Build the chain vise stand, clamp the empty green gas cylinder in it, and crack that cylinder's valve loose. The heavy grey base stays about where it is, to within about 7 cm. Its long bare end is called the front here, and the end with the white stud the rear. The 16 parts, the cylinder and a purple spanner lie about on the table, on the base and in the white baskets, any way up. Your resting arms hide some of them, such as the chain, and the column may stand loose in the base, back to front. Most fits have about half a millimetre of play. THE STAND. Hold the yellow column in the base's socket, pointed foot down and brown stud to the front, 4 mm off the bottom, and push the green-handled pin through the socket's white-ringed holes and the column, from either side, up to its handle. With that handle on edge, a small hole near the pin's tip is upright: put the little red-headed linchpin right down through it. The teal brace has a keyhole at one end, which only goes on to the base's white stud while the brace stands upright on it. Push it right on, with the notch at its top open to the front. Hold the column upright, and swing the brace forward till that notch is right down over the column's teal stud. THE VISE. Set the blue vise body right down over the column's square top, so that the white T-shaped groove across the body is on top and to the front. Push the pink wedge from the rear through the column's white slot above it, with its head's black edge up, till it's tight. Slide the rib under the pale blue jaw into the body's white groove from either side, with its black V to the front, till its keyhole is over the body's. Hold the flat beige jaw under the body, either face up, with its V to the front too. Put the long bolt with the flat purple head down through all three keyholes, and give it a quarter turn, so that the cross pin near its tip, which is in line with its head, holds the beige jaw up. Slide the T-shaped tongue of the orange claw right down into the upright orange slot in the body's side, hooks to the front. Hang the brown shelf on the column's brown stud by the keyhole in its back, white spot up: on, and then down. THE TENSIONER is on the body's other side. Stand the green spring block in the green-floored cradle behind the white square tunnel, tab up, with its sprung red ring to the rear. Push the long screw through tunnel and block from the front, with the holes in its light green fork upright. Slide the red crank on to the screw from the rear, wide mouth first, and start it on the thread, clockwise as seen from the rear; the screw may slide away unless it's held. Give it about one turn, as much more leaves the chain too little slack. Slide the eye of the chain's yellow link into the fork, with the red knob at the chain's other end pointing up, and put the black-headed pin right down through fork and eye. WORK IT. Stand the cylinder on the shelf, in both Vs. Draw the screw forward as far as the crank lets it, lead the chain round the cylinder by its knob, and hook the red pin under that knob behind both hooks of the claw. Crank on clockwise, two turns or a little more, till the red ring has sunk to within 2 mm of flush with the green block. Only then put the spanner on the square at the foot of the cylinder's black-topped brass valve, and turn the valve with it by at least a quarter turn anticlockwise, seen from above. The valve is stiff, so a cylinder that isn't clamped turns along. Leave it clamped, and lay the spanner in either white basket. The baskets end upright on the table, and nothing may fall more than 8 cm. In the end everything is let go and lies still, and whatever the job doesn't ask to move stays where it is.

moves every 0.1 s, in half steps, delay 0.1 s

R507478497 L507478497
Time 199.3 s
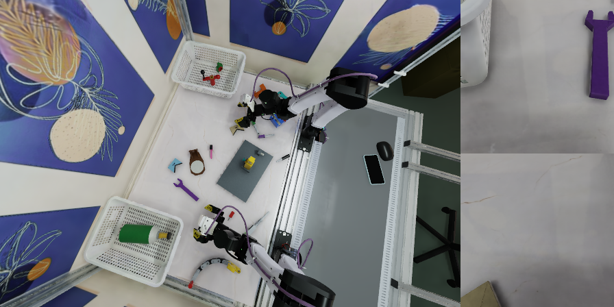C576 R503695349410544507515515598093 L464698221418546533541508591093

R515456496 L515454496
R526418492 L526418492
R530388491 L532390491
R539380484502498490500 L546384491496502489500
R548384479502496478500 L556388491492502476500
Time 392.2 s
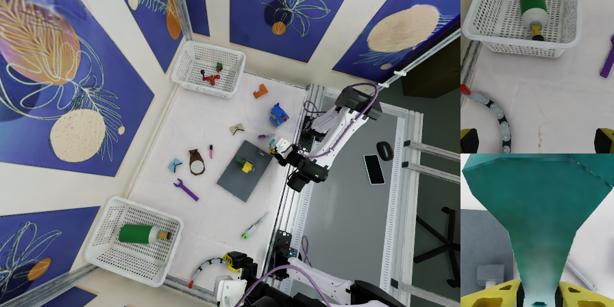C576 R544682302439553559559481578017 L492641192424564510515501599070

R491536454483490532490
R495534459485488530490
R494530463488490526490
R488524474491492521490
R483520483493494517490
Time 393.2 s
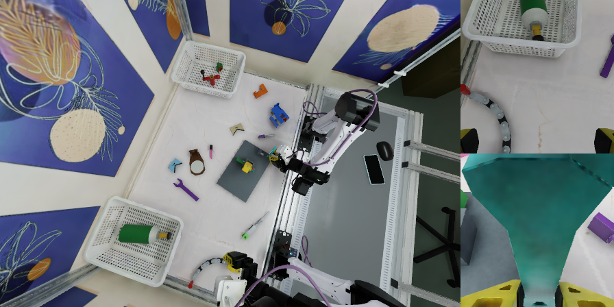C576 R544692295428549548556500583017 L492641192424564510515501599070

R485510493503494507490
R487506494505494507490
R489502494505496507490
R489500494505496507490
R488500496505496507490
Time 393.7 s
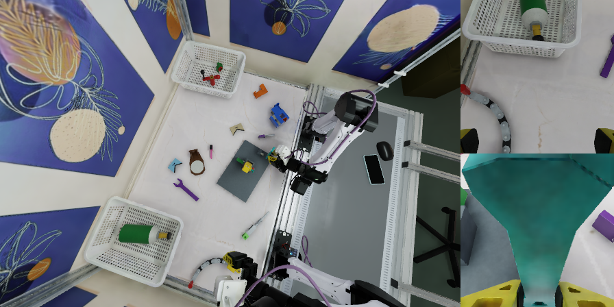C576 R544694295427550548555501583017 L492641192424564510515501599070

R488500496505496507490
R490500496505496507490
R494500499
hold
hold
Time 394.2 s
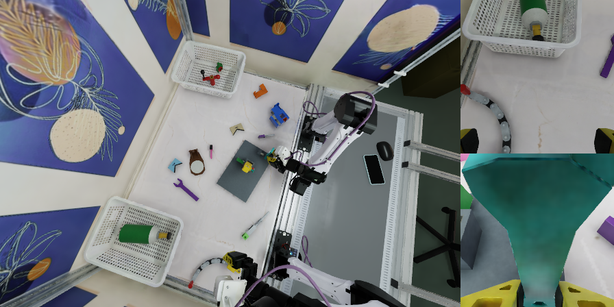C576 R542694295425546547554501584017 L492641192424564510515501599070

hold
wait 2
L496502512498508498500
L494502521495516495500
L490504537491528492500
L492506551487538490500
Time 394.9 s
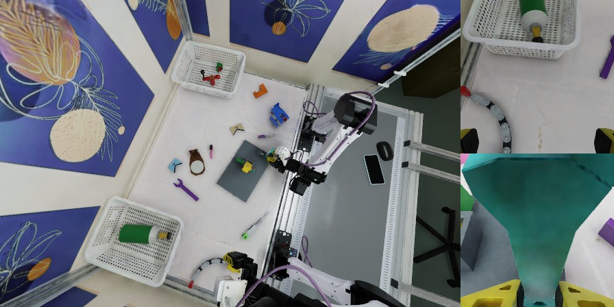C576 R542694295425546547553501585017 L492639193423563511516502599070

L492516563484546485500
L497522568483552483500
L503522569483554483479
L507522568483556483479
L511522569483556483488
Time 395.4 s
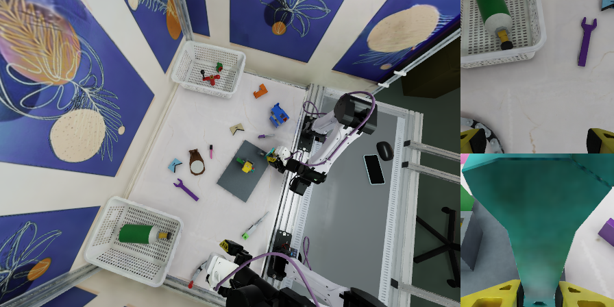C576 R542694295425546547553501585017 L487641204433570524541509591055

L515520569484556485500
L517524572484558485500
L521528572484558483500
L523528571486558484500
L525528571486558484500
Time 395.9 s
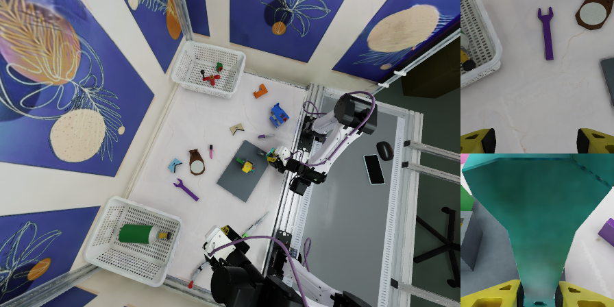C576 R542694295425546547553501585017 L487642217446576537568513572049

L529530570488558486500
L531530570488560486500
L535532571488560484500
L537530571488560484500
L541532570490560484500
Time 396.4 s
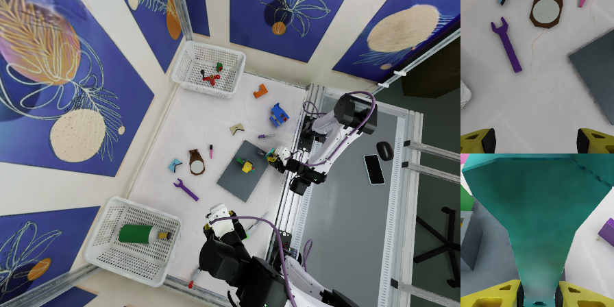C576 R542694295425546547553501585017 L488645231463581546588515545049

L546534568490560484500
L550534567492560485500
L552534567493560483500
L556536564493560483500
L559536562493560483500
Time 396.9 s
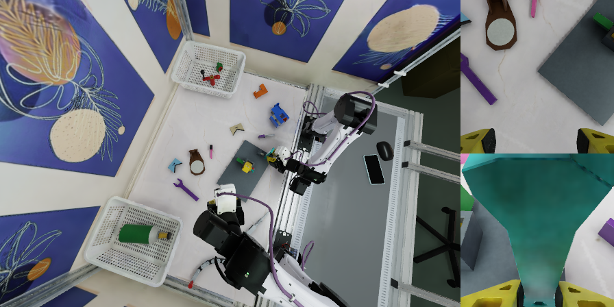C576 R542694295425546547553501585017 L491648245482584551598514513049

L563538561495560481500
L565538561495560481500
L568538558495560481500
L567536551495556481500
L559532534497544481500
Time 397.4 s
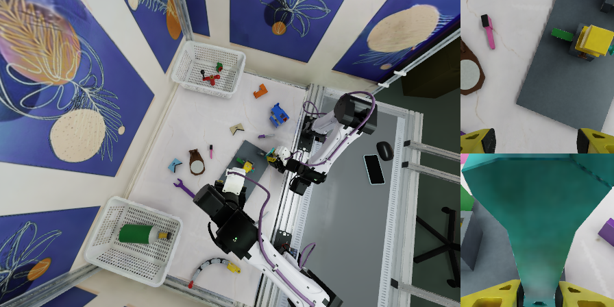C576 R542694295425546547553501585017 L498653259502585552597511479049

L557528525497538481500
L554526519497532481500
L551524521495532481500
L550526516495528481500
L543524509493522481500
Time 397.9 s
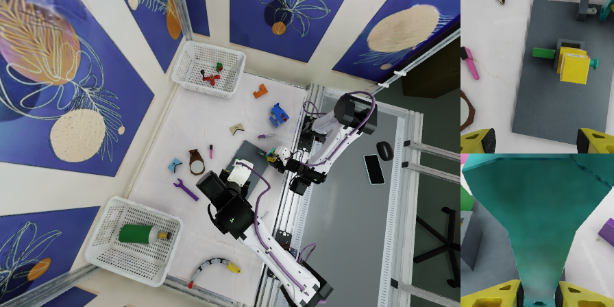C576 R542694295425546547553501585017 L502655266512585552591511461049

L544524503493518481500
L542522503493518481500
L544522505493518481500
L543524507493520479500
L542522503493518479500
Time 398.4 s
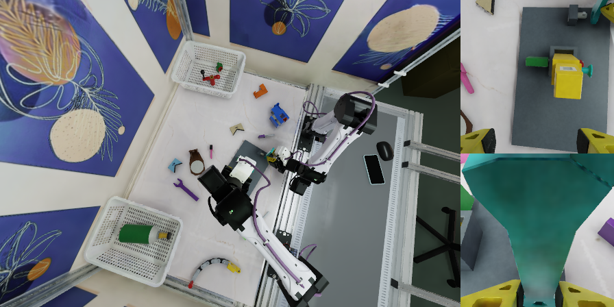C576 R542694295425546547553501585017 L504657269517584551588511454049

L539522498493514481500
L535518494493510481500
L536516492493508481500
L534516491493508481500
L534516491493508483500
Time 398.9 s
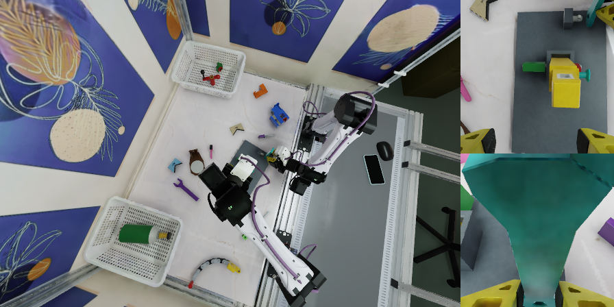C576 R542694295425546547553501585017 L505657270520584551586510450049

L530516491492506485500
L522514491494504487500
L513510492495502491500
L507508495497500495500
L503506496
